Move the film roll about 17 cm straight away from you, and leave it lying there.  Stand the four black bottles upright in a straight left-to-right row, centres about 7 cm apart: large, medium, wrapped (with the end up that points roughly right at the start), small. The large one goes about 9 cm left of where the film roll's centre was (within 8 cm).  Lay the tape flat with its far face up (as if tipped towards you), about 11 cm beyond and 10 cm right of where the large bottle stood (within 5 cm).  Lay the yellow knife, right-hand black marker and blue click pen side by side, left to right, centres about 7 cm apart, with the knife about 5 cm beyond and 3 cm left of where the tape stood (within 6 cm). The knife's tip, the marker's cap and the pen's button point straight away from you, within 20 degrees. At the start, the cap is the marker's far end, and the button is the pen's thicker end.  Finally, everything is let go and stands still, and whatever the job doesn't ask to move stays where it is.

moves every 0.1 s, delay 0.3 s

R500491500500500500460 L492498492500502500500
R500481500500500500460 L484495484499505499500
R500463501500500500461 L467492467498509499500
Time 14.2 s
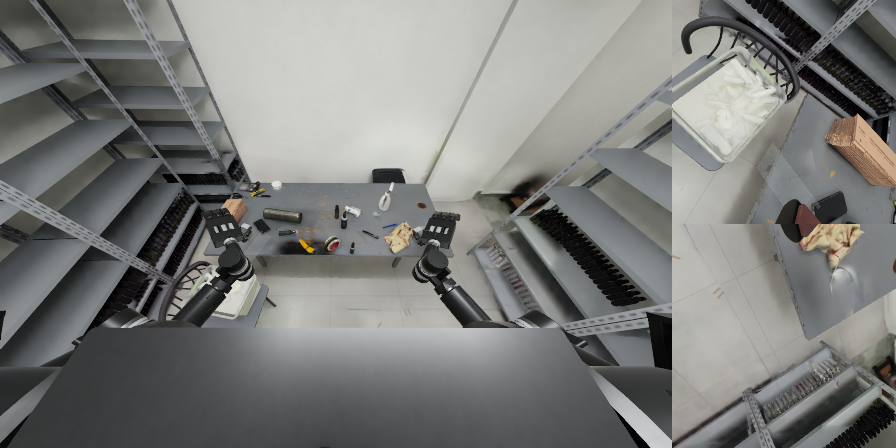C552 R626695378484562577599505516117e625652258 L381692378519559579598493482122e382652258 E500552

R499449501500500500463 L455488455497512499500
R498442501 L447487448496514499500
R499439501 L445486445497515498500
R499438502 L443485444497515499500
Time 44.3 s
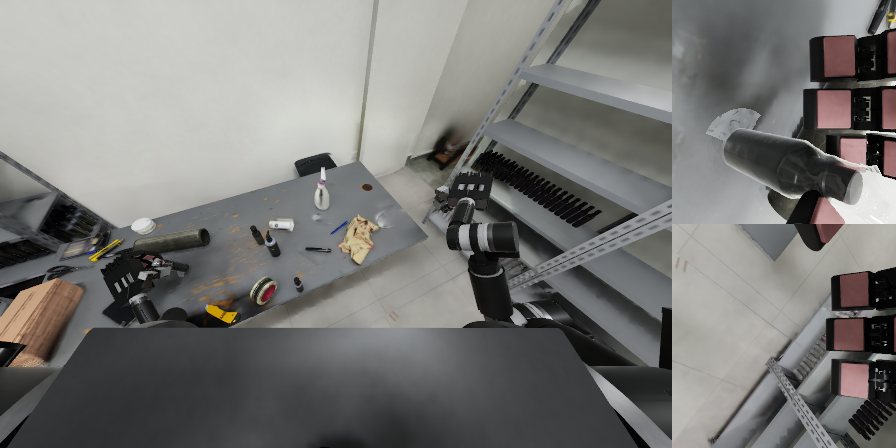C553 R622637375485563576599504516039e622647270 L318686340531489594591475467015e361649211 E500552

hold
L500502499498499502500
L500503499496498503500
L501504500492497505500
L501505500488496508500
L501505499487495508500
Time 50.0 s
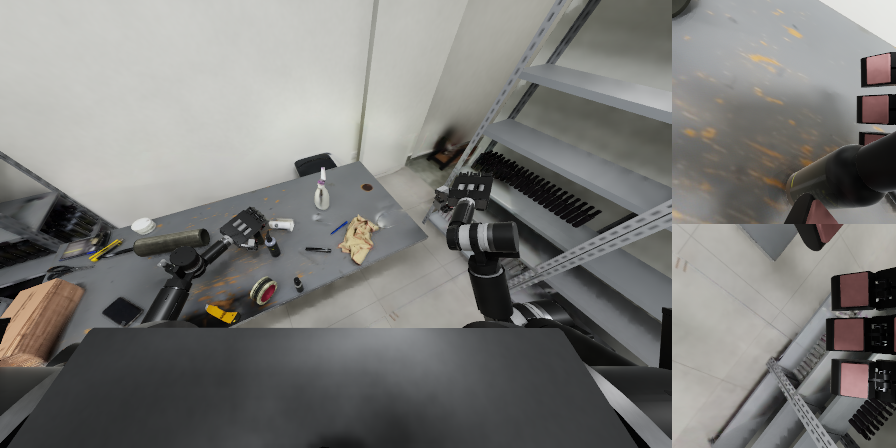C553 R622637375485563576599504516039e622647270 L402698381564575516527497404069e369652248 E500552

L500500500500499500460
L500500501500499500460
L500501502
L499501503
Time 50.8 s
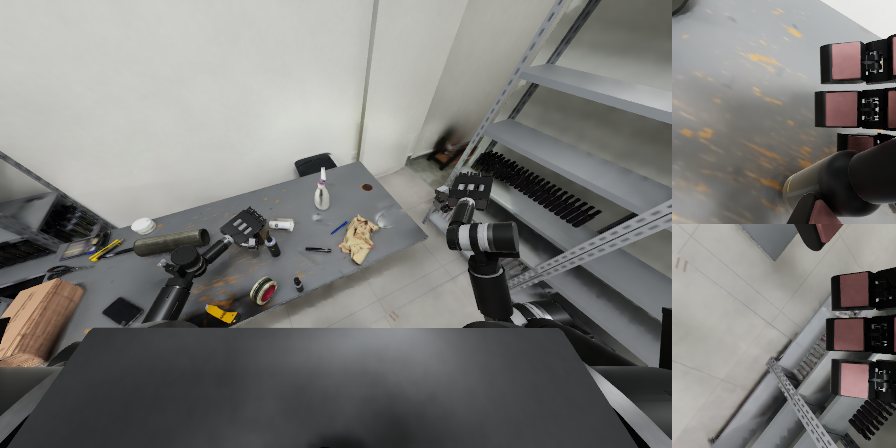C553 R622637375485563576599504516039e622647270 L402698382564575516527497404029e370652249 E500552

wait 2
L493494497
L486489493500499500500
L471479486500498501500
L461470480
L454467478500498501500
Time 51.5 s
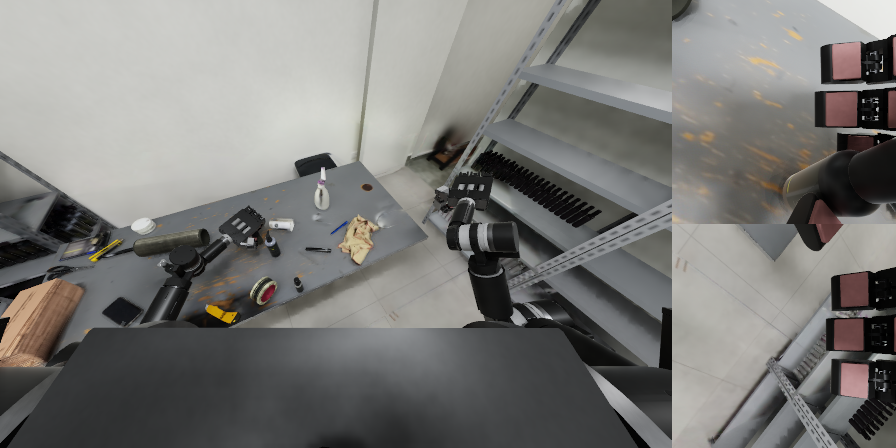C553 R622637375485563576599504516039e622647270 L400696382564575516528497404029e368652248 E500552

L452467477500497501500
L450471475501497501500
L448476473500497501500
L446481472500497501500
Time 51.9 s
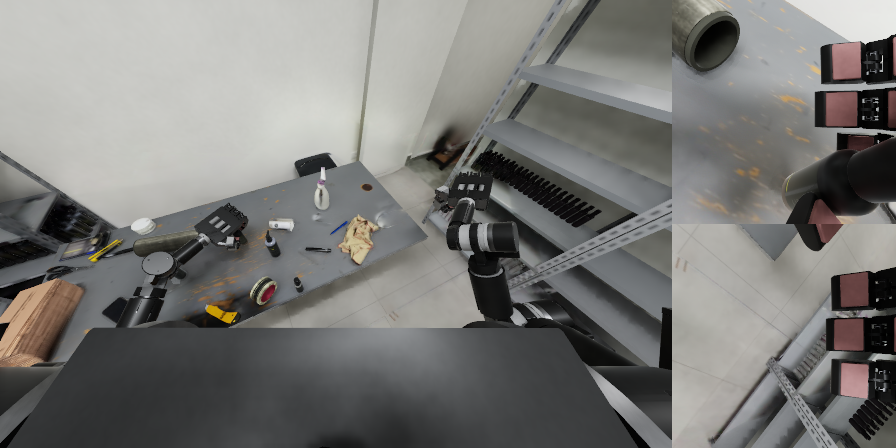C553 R622637375485563576599504516039e622647270 L384683373564575518531496405029e358650239 E500552

L445483472500497501500e457474469
L445484471e457470469
L444485471500498501500
L445485472500496500500
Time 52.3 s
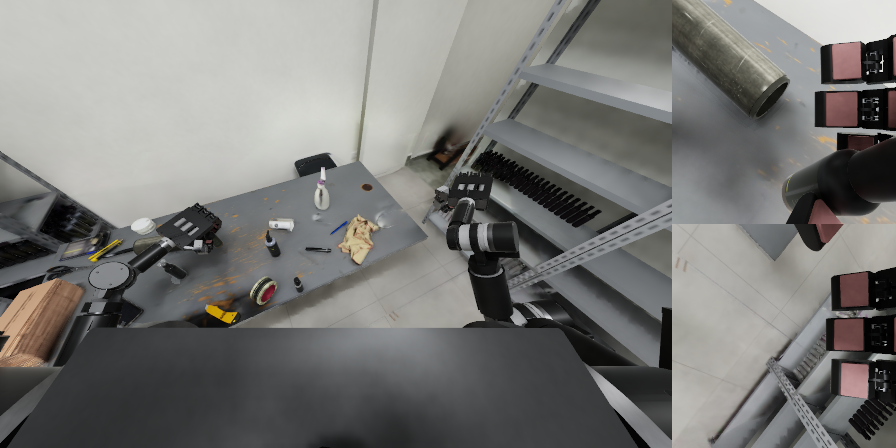C553 R622637375485563576599504516039e622647270 L362673362563575521535497406029e344643227 E500552

L445485471499496500500
L445484471
L445484471500497500500
L445484472500496499500
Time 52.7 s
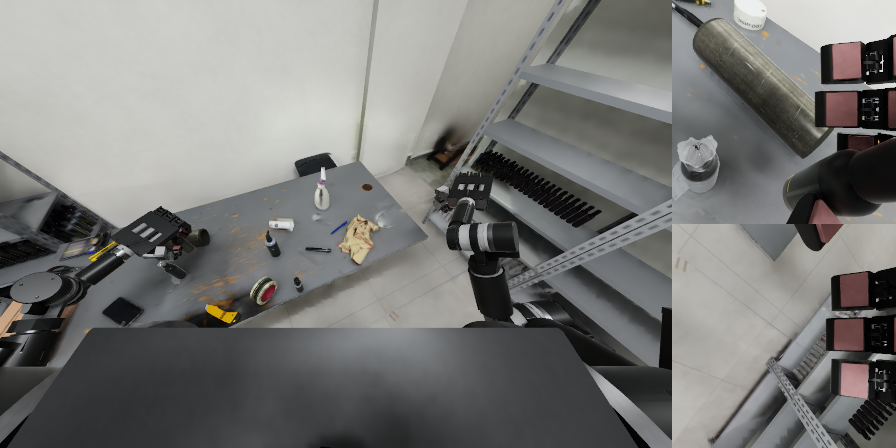C553 R622637375485563576599504516039e622647270 L336665349561575524539498408030e329630213 E500552

L446486472499497499500e487477483
L455499477e493486490
L465512481500498500500
L480534489
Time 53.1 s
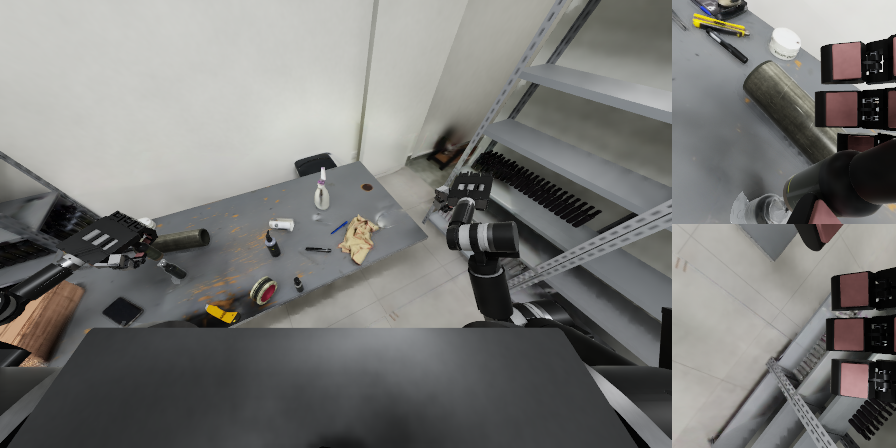C553 R622637375485563576599504516039e622647270 L312658337561575526542497409030e325623206 E500552

L492553496
L499559500
L501560500
L502552501
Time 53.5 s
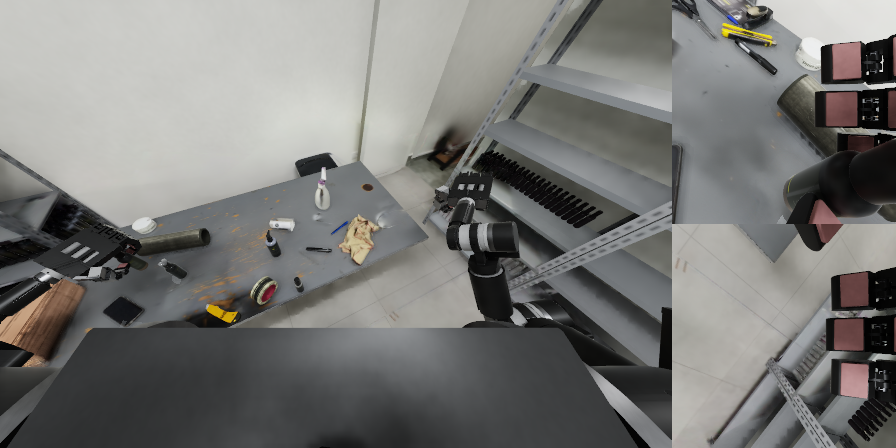C553 R622637375485563576599504516039e622647270 L302669332559576527544498410030e326624206 E500552

L502543501
L501527501
L501513501
L500505500
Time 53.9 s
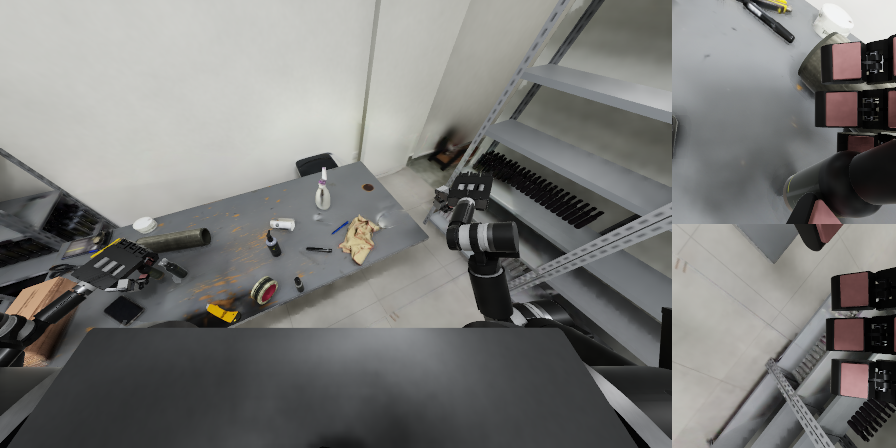C553 R621638377485563576599504516039e621648272 L301695333560576527544498410030e332634217 E500552

hold
hold
hold
L500501500500500500540
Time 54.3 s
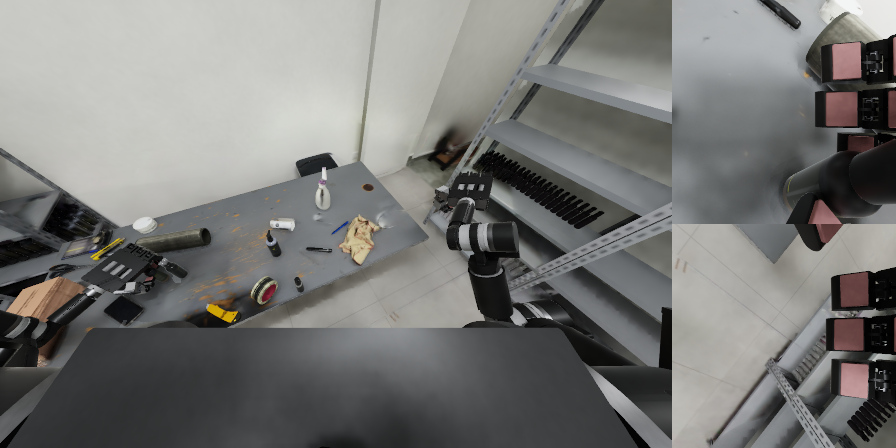C553 R621638377485563576599504516039e621648272 L302698334560575527544497410030e333636220 E500552

L500501499500500500540
L500500498500500500514
L501500497
L501501498
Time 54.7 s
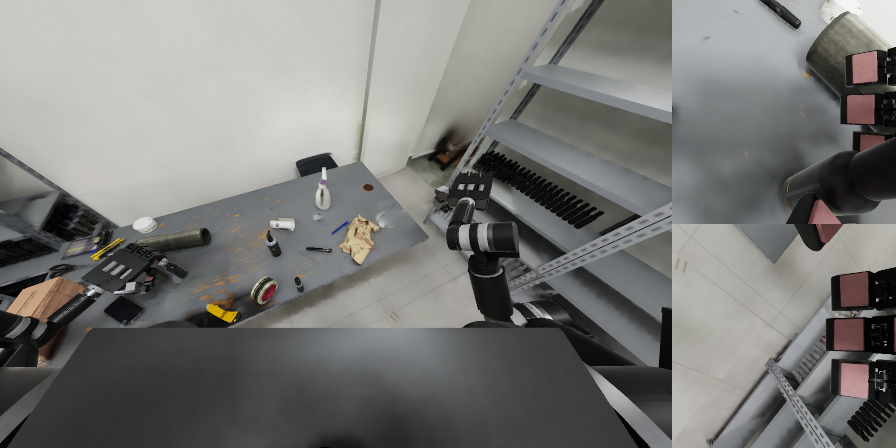C553 R621638377485563576599504516039e621648272 L301699334560575527544497410069e333636220 E500552

L501501498
hold
hold
hold
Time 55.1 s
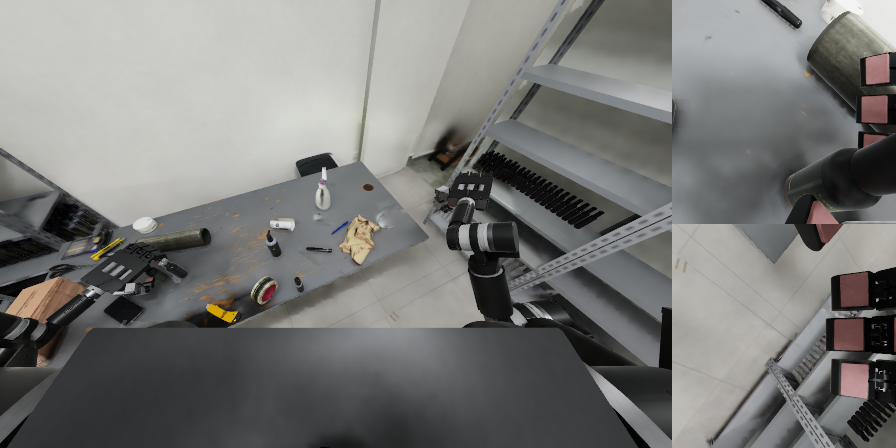C553 R621638377485563576599504516039e621648272 L302699333560575527544497410070e333636219 E500552

hold
L509497503500501500511
L519494505500503500511
L537488508500506500500
L551482512500508500500
L558480514500509501500
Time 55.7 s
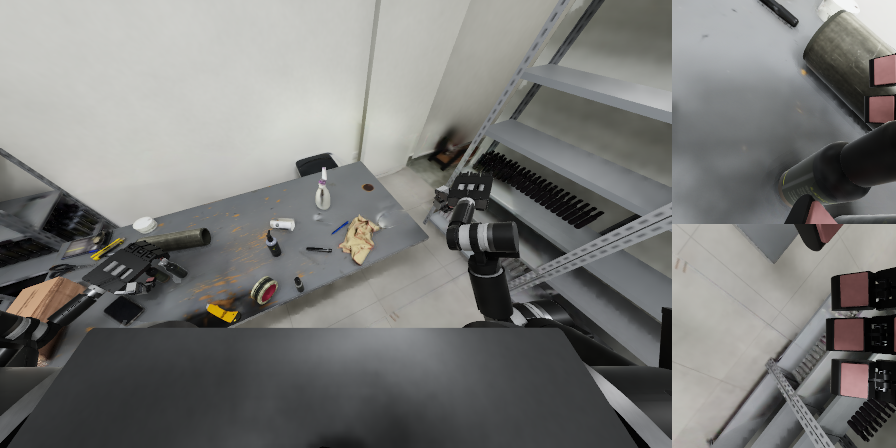C553 R621638377485563576599504516039e621648272 L306697334561575526542497409081e334636218 E500552

L561479514500510501500
L563478514500510500500
L562478515500510500500
L562478516501510501500e494499507
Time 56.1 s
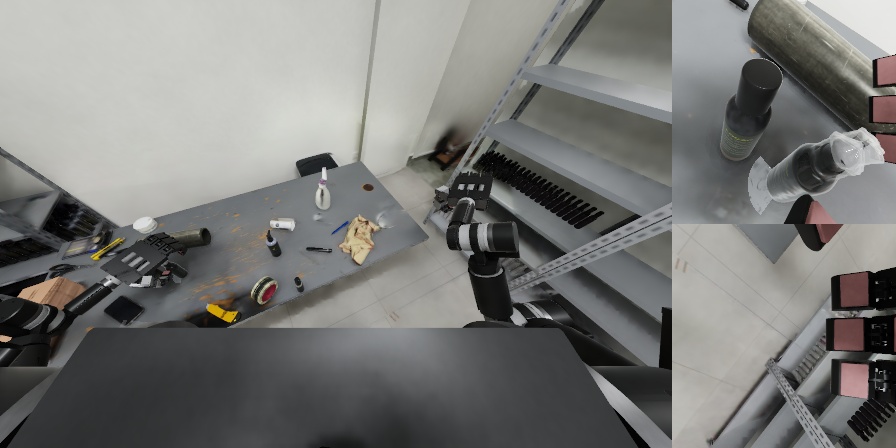C553 R621638377485563576599504516039e621648272 L326690339563575519532497405080e336637215 E500552

L561477516501510501500e492499511
L562477515500510501500
L561477516501510501500
L562477516501510500500
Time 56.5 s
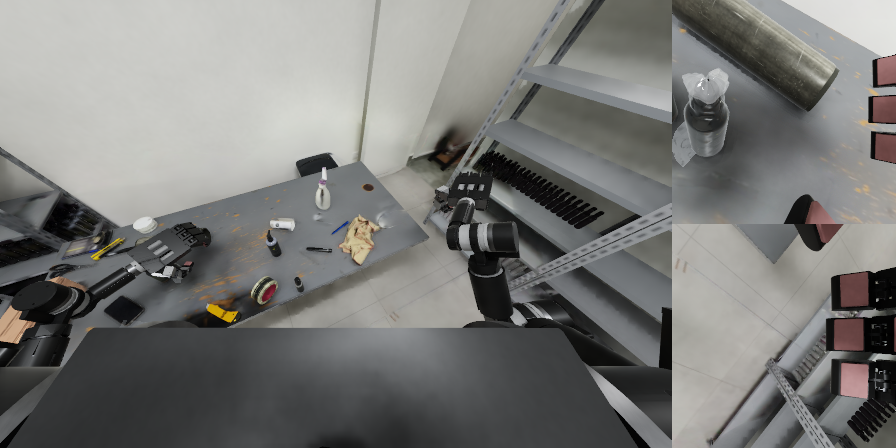C553 R621638377485563576599504516039e621648272 L354680345566575509518497402080e336638216 E500552

L562477517501510500500
L562480517501510501500
L562483517501510501500e510509539
L564493517501510500500e516510540
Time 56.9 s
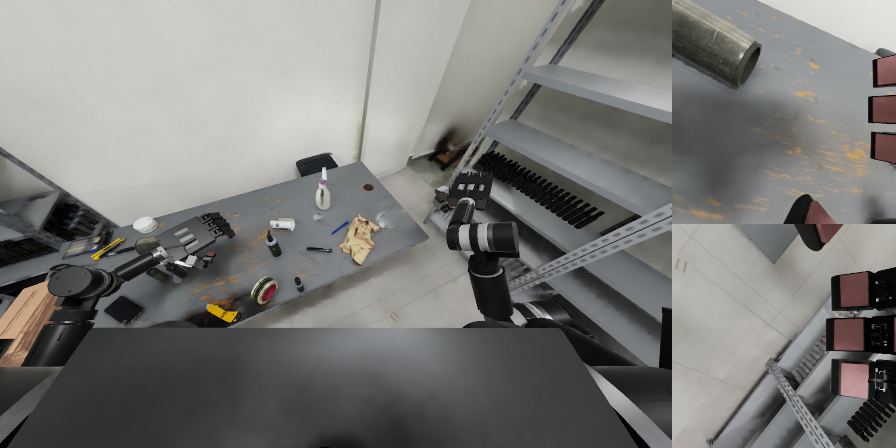C553 R621638377485563576599504516039e621648272 L380671351566575499503496400080e336640226 E500552

L564502517501510500500
L562507516500510500500
L560509515500509500500
L544507511500506500500
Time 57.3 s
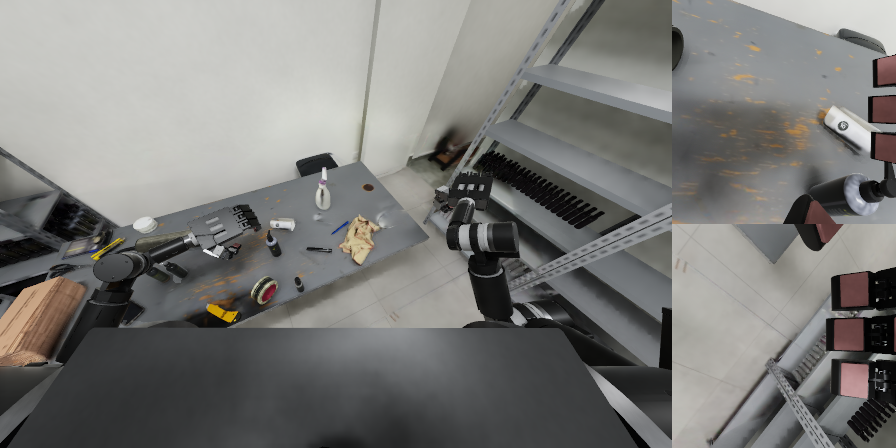C553 R621638377485563576599504516039e621648272 L411667359565575489486497401080e344645244 E500552

L529504507500505500500
L514502503
L504500501
hold
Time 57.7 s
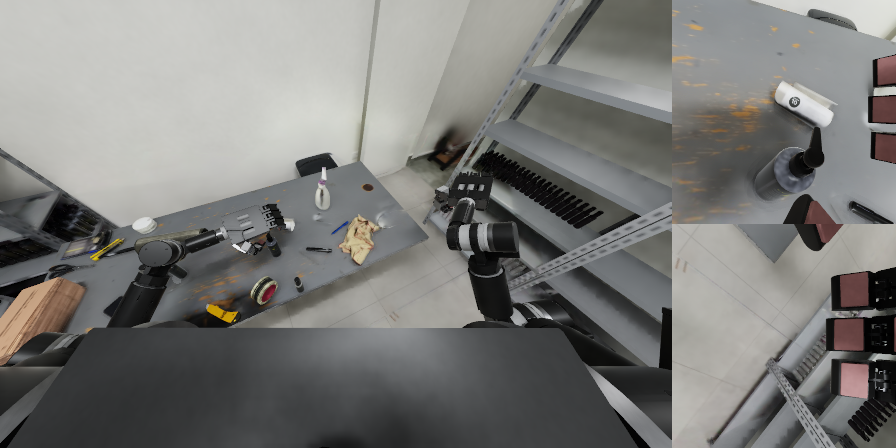C553 R621638377485563576599504516039e621648272 L429670363563575482477497403080e354648254 E500552

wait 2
L497506501500498500500
L494512501500497500500
L490524502500494499500
L487533503500492499500
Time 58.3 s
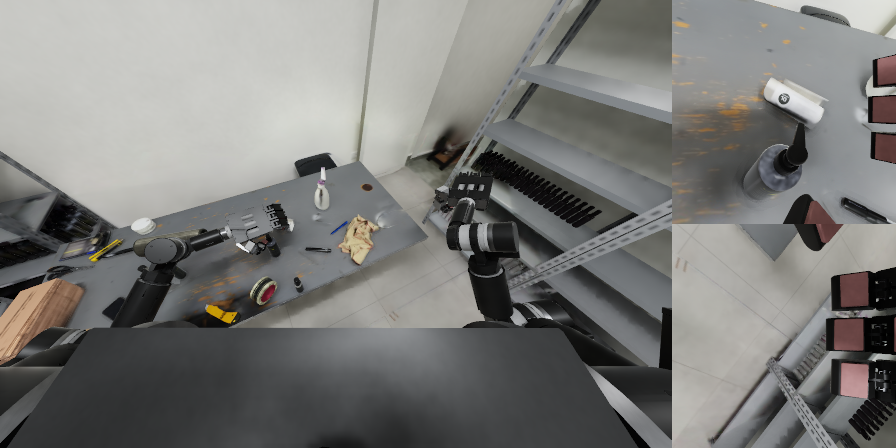C553 R622637375485563576599504516039e622647270 L431670362563575482477497403080e357648253 E500552

L486537502499492500500
L486537503499492500500
L491532503500494499500
L495526504500496499500
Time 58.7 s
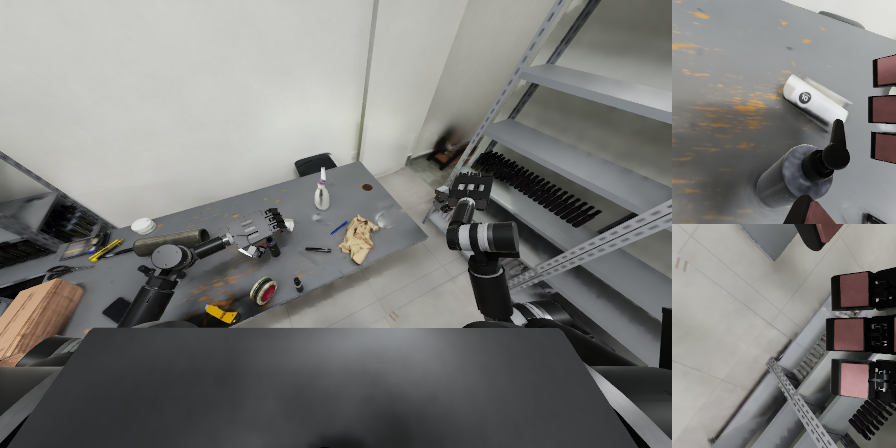C553 R622637375485563576599504516039e622647270 L427680363565575489485498401080e358649249 E500552

L498516503
L501508502
L501504501
hold
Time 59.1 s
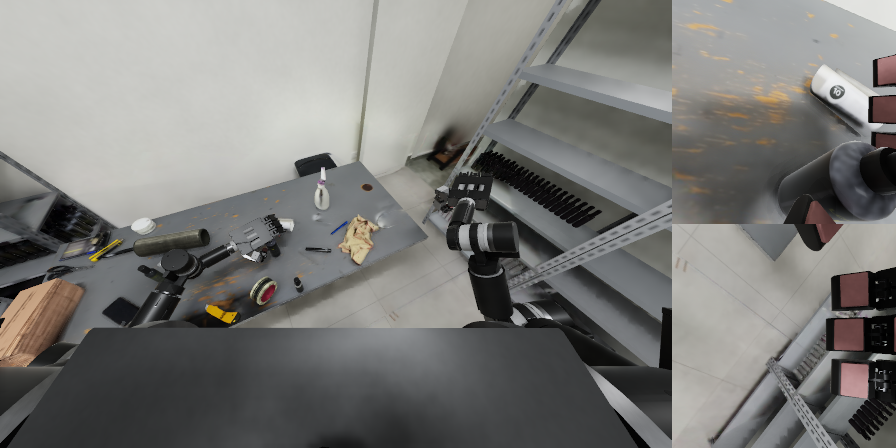C553 R622637375485563576599504516039e622647270 L423693365566575494493498400080e361651246 E500552

hold
hold
L500500501500500500460
L500500501499500500460
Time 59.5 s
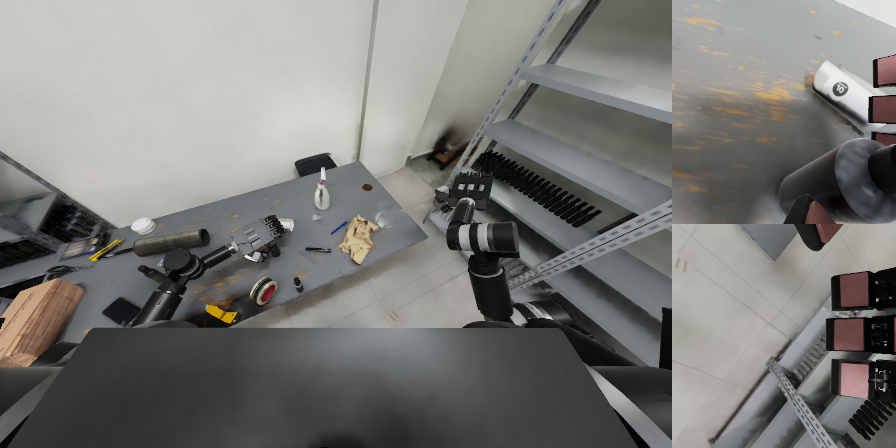C553 R622637375485563576599504516039e622647270 L423693366566575494493498400080e362651246 E500552

L500500502
L500500503
L501500503
L501500502
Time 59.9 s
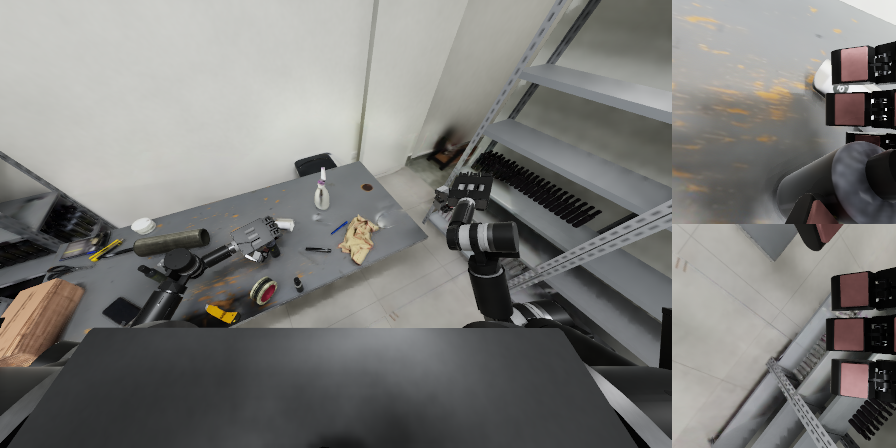C553 R622637375485563576599504516039e622647270 L423694366566575493493497400041e362651247 E500552

hold
hold
hold
hold
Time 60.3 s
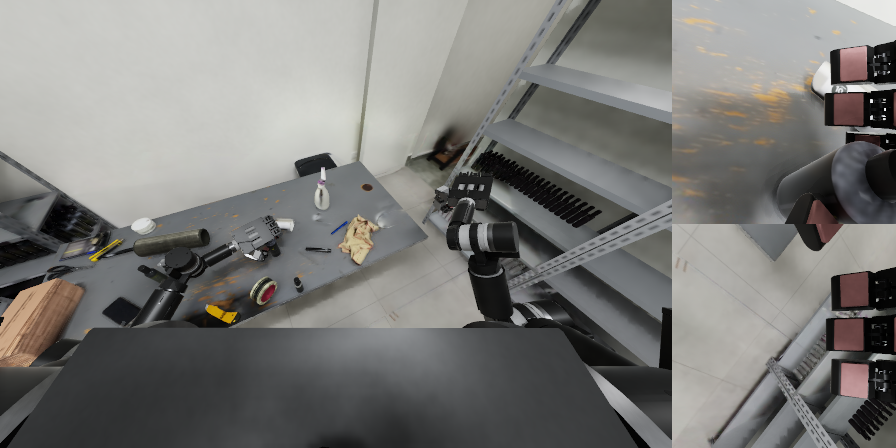C553 R622637375485563576599504516039e622647270 L424693367566575493493497400041e361650247 E500552

L494494498
L488487497500499500500
L477474494500497500500
L469463491500495500500
L463458490501495501500
L462456489501495501500
L461455489501495501500
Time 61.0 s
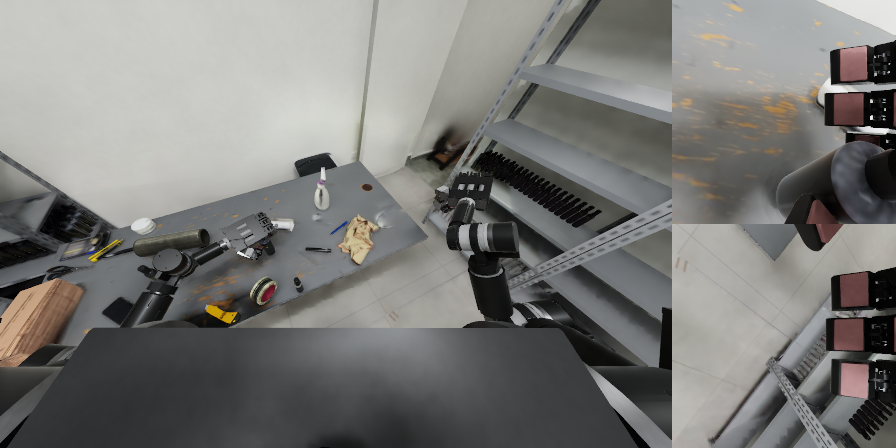C553 R622637375485563576599504516039e622647270 L415682364567574495497496400041e355649243 E500552

L461455489501495501500
L459459489500494501500
L458462489500494501500e471482487
L453474487501493501500e468479479
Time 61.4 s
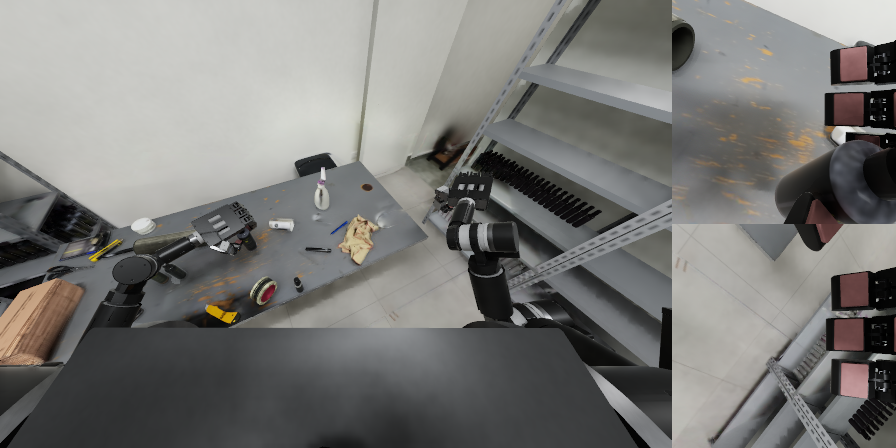C553 R622637375485563576599504516039e622647270 L401665360567574500504497400041e345645237 E500552

L447486485501493501500
L444496483499492501500
L442500483499492501500
L442501482500492500500
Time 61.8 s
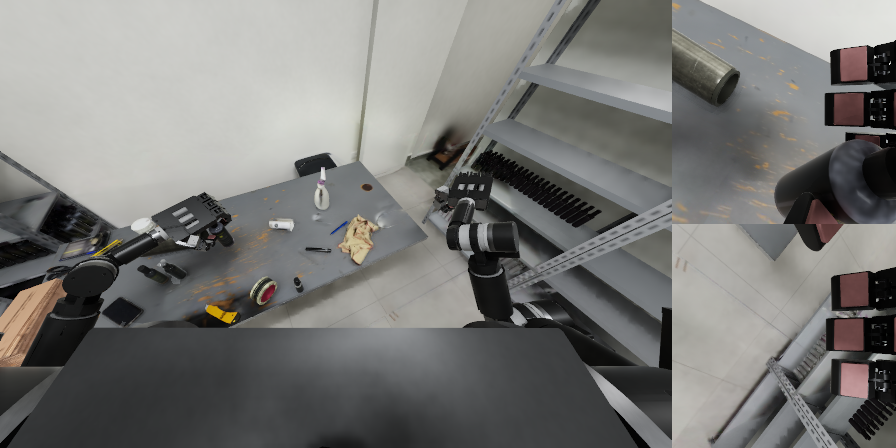C553 R622637375485563576599504516039e622647270 L379651354566575508515497401041e332636228 E500552

L442501481499491500500
L442502481499492500500
L443502482500492500500
L443501481499491499500e494480475
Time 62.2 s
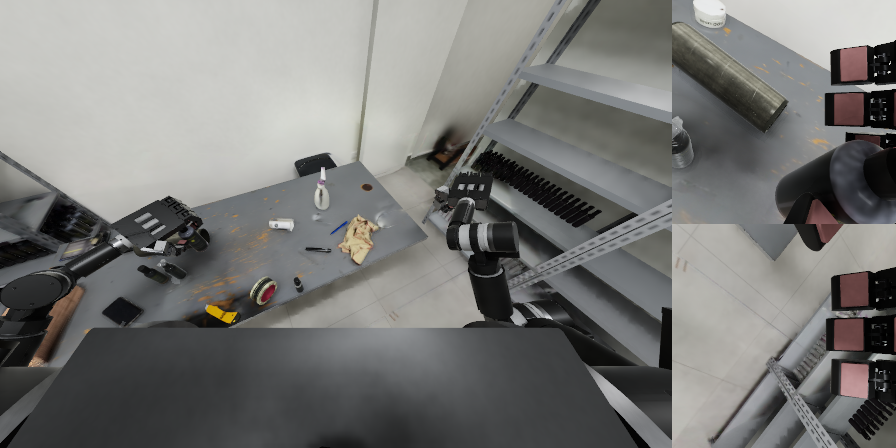C553 R622637375485563576599504516039e622647270 L357650348564575515526498403041e324626216 E500552

L443501481499492499500e497484479
L443501482499492499500
L443501482500491499500
L442501482500491500500
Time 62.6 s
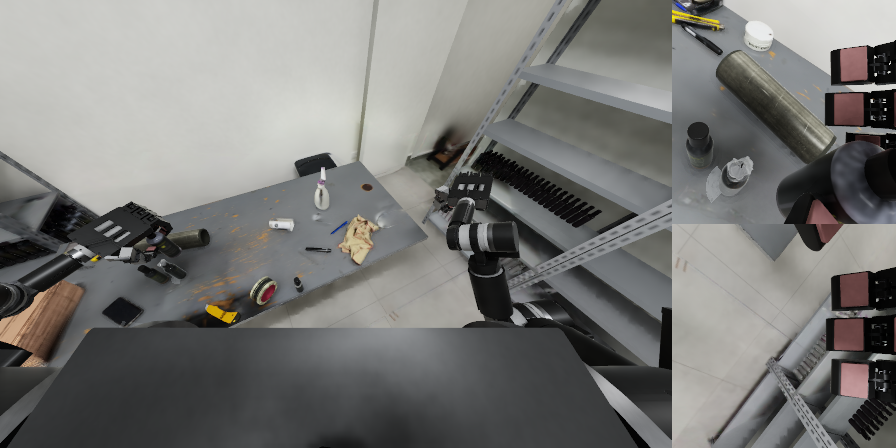C553 R621638377485563576599504516039e621648272 L331651343562575523537498407041e319618206 E500552

L443501483500491499500
L444502483500492500500
L445502483500492500500
L457514487500494499500
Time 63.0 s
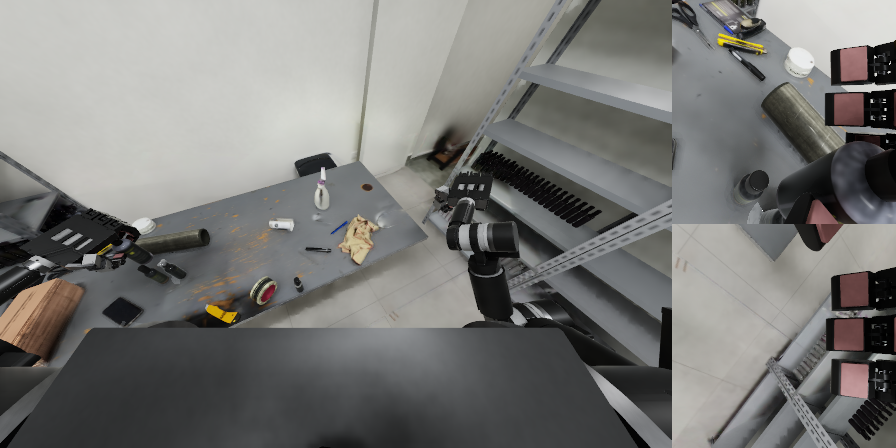C553 R621638377485563576599504516039e621648272 L306652335559575530549497413041e320616201 E500552

L469527491500496499500
L484542496
L496554499
L501558501
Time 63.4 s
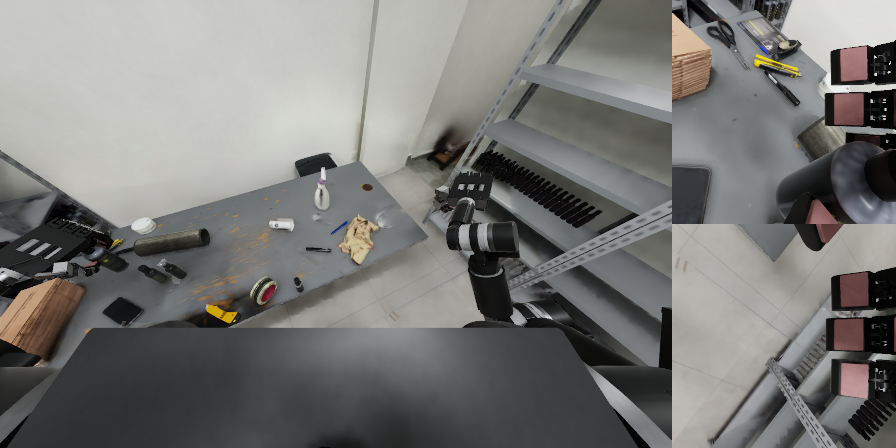C553 R621638377485563576599504516039e621648272 L284658328555575536557497418041e323619204 E500552

L501558501
L501548502
L501540502
L501525501
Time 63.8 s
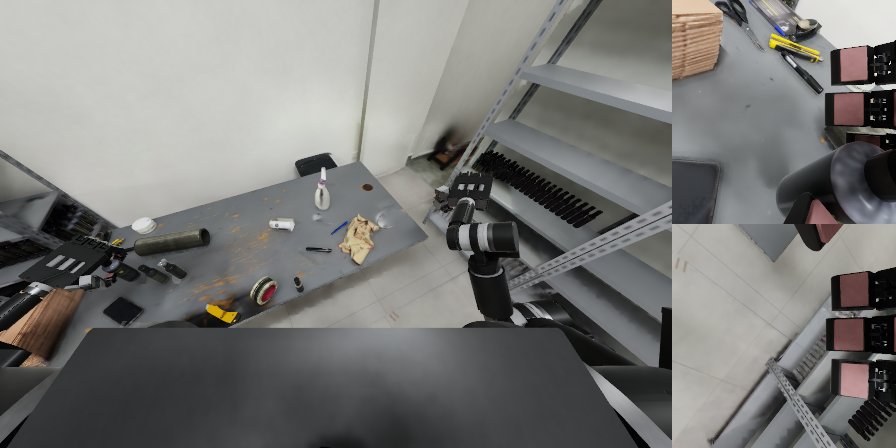C553 R621638377485563576599504516039e621648272 L283679328555575536558497418041e328628210 E500552

L501512501e500501503
L500504500
hold
hold
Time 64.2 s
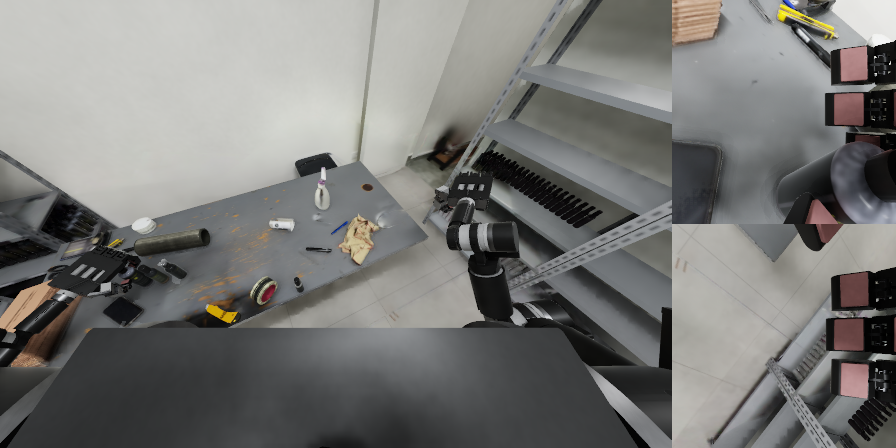C553 R621638377485563576599504516039e621648272 L283694328555575537558497418041e330633218 E500552

hold
L500500500500499500540
L501500499500499500540
L502501498500500500514
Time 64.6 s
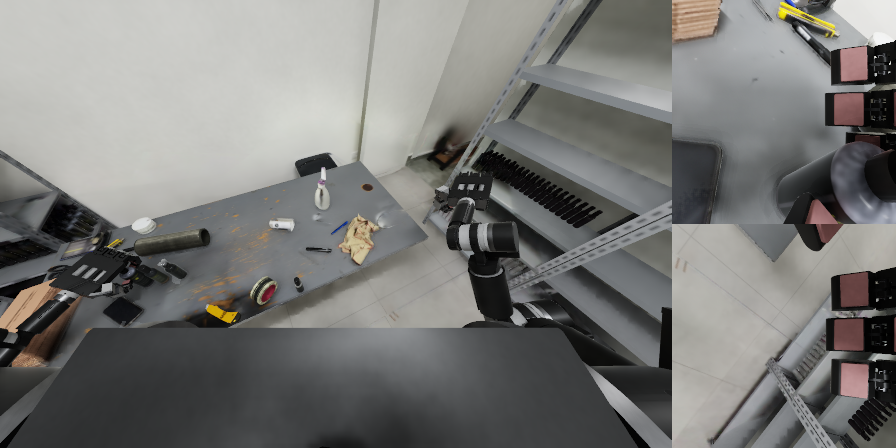C553 R621638377485563576599504516039e621648272 L283694328555575537558497418041e330633218 E500552

L501501498
L501500498
L501500498
hold
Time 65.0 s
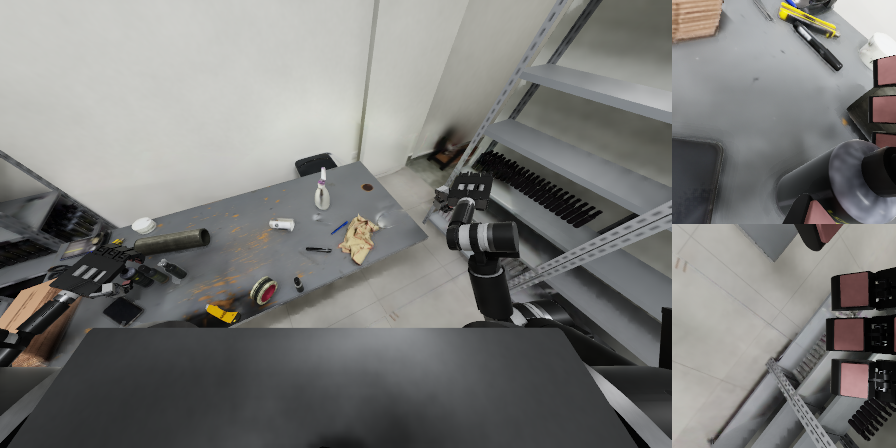C553 R621638377485563576599504516039e621648272 L283694328555575537558497419080e330633217 E500552

hold
hold
hold
hold
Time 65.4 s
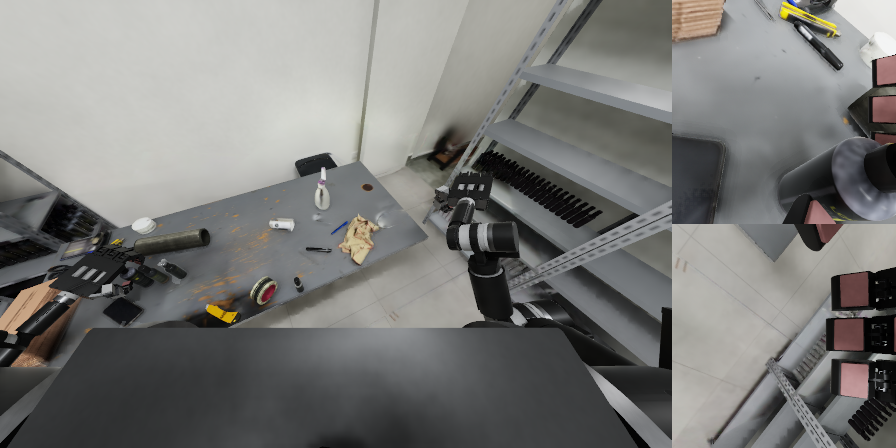C553 R621638377485563576599504516039e621648272 L284694327555575537558497419080e331633216 E500552

hold
L506492500500501500500
L512484499500502500500
L524471498500504501500
L533459497499506501500
L544465495499508501500
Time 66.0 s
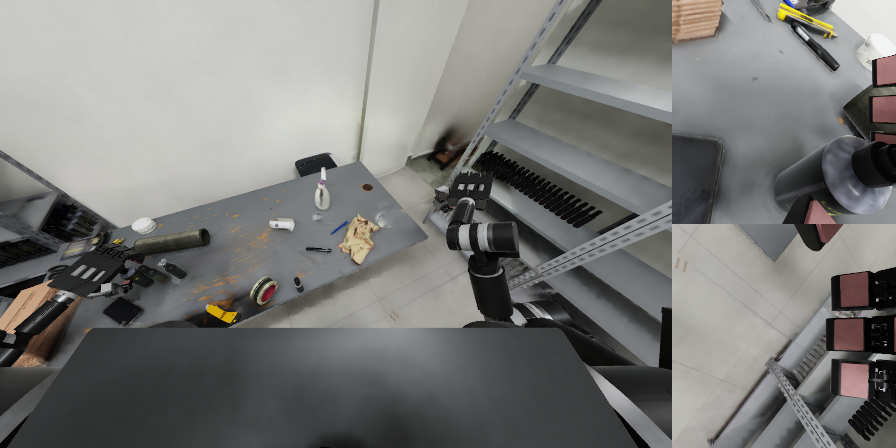C553 R621638377485563576599504516039e621648272 L286690327556575536557497418080e331631212 E500552

L551474495500509501500
L558488495500509500500
L563498495500510500500
L566502495500511500500
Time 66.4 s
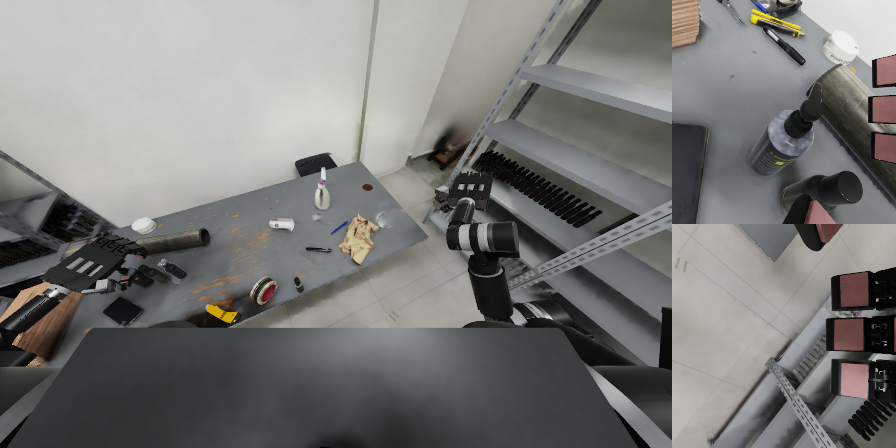C553 R621638377485563576599504516039e621648272 L301676326558575531550497413080e331628202 E500552

L567502495500511500500e505497487
L567502495500511500500e503497490
L566502494499511500500
L566502495500511500500
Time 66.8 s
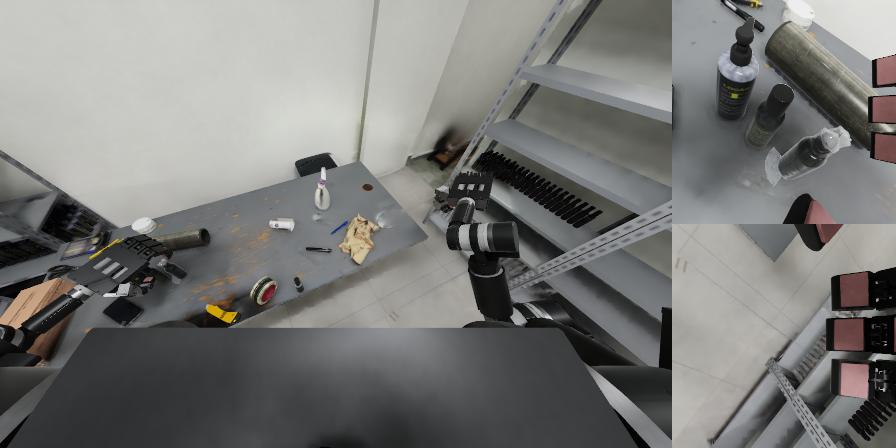C553 R621638377485563576599504516039e621648272 L329675324562575522536497407080e335627195 E500552

L566502495500511500500
L567501496500511500500
L567501496500511500500
L566501496500511500500
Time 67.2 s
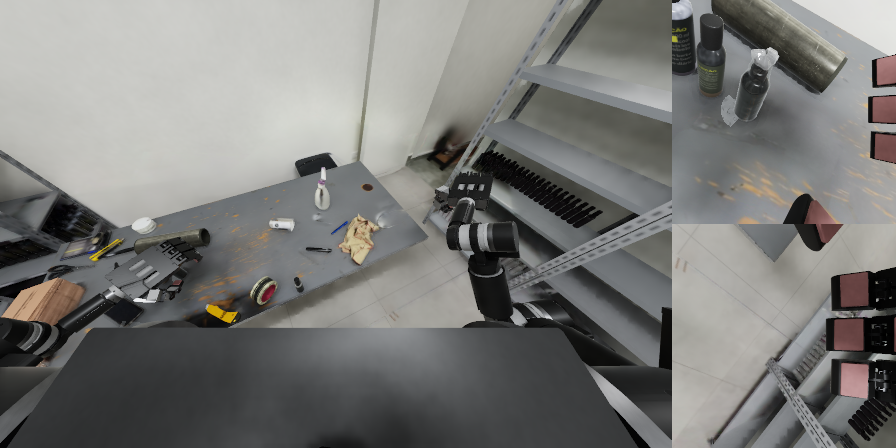C553 R621638377485563576599504516039e621648272 L357675322565575511520497402080e336627192 E500552

L566501496501511500500
L567501497501511500500e500512517
L567501497500511500500e501514522
L566500496501511501500
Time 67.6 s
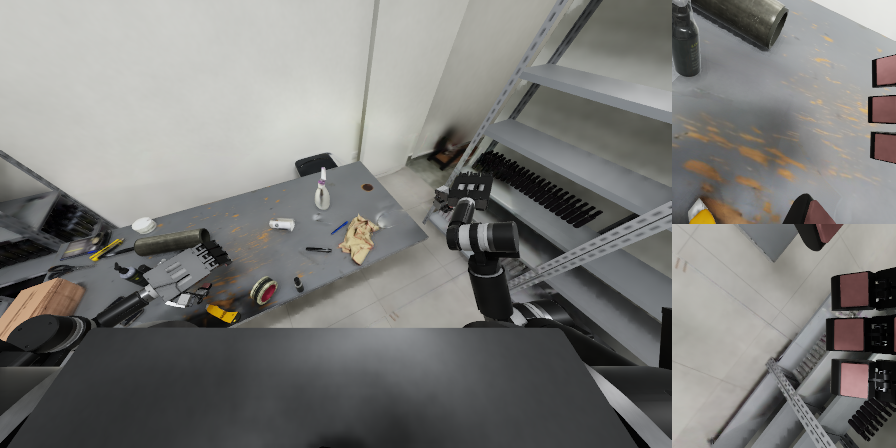C553 R621638377485563576599504516039e621648272 L386676320566575500503496400080e338631195 E500552

L566500497501511500500
L567500497501511500500
L567500497501511500500
L567501497501511500500
